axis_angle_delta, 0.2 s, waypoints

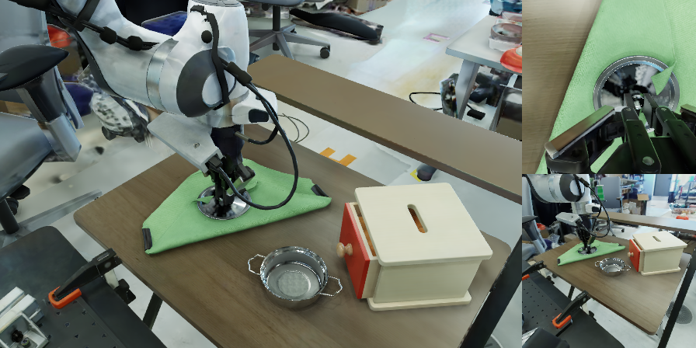R 576 151 25, -2 1 -100, -3 100 1, 17. Camera 217 -325 557, 53 56 -63, 73 -69 0

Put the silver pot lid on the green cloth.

position: 1.1 0.0 0.2; rotation: -0.45 -0.71 -0.54 1.5; gripper: 0.0
